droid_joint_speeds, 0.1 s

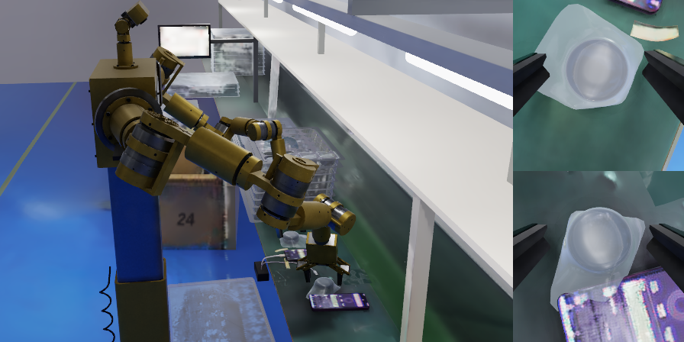R joints -29 44 6 -73 91 45 -35, 502 -231 30, 18 46 -87, 94 -34 1, 81. L joints 36 84 -30 -71 -48 79 3, 467 91 29, 11 -32 -94, -94 -35 0, 81. Camera 83 -1766 958, 13 93 -34, 99 -14 0

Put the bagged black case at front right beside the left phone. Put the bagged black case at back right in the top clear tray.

[-0.05, 0.03, -0.01, 0.05, -0.02, -0.05, -0.02, 0.11, 0.04, 0.01, 0.02, 0.04, 0.03, -0.07, 0.01, 0.11]
